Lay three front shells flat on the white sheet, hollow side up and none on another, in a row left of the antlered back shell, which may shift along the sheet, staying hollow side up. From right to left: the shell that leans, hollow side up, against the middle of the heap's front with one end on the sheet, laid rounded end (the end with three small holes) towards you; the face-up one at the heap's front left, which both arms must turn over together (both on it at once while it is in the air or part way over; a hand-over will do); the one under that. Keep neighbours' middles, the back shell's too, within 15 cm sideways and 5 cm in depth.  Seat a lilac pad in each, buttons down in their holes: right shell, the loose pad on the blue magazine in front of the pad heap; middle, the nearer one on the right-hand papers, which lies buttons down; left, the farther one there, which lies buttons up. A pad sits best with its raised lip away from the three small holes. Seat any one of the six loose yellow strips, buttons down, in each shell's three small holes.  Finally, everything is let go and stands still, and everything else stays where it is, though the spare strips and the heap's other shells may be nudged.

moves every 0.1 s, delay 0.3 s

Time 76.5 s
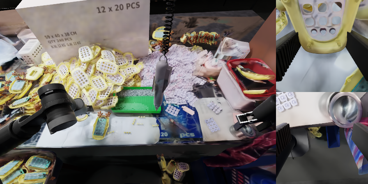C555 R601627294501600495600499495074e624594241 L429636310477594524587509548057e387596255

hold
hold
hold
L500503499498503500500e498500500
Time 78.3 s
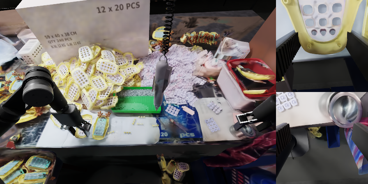C555 R601627294501600495600499494074e624594241 L431647294499599484600500491057e378593257

L500501500
L500503500
L500503500
L500503500
L500503500
L500502500
L500503499
L500503499500499501500
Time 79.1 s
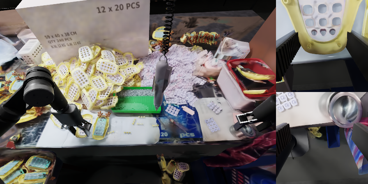C555 R601627294501600495600499494074e624594241 L431647295499599485600500491057e378593257

L499503499
L500503500
L500503500
L500500500
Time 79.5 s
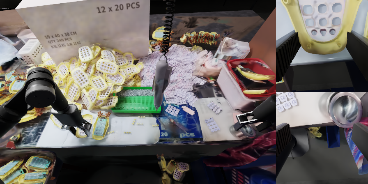C555 R601627294501600495600499494074e624594241 L431648295498599485600500492057e378593256

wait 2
L500499500
L501498499
hold
L500500500500500500518
L500500500500500500518
L500500500500500500514
L500500500500500500505
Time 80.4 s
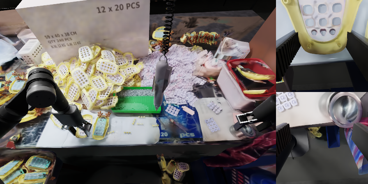C555 R601627294501600495600499494074e624594241 L431649295498599485600501492060e378593256

hold
hold
hold
L500493500
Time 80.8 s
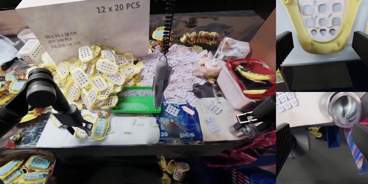C555 R601627294501600495600499494074e624594241 L430648295498599484600501492073e378592257

L500486500
L486475513
L473466525
L467462531
L467461532
L480477519501476504500
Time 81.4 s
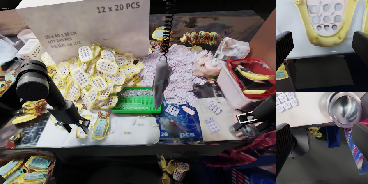C555 R601627294501600495600499494074e624594241 L424637300498599484600500491073e376587261

L494493506502452508500
L503500499501450507500
L504501499500450506500
L503501499500473503500
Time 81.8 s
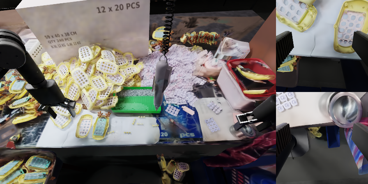C555 R601627294501600495600499494074e624594241 L416629308497599485595507530073e375582264

L504501499500497500500
hold
hold
hold
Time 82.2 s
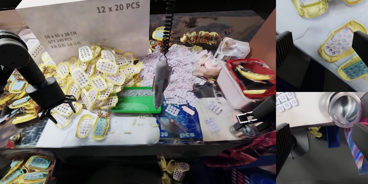C555 R601627294501600495600499494074e624594241 L417629307498599485573512568073e379587262

hold
L494505506503496499500e492503496
L479514522511486499500e474508486
L458520537518477499500e455512475
L445518543521475498500e445511468
L444509537520479499500e449507468
L459503522513487500500e465503477
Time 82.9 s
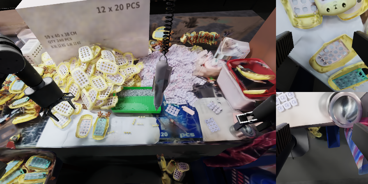C555 R601627294501600495600499494074e624594241 L408634320503600506554493584073e369589256

L481502506505495501500e485501490
L495501499
hold
hold
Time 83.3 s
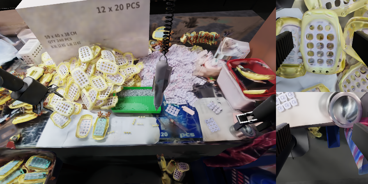C555 R601627294501600495600499494074e624594241 L394636329502597523540479589073e357591249

hold
L500507501500501499500e499501497
L499520503500502497500e497505492
L497523502e497506491
L497513499e499503496
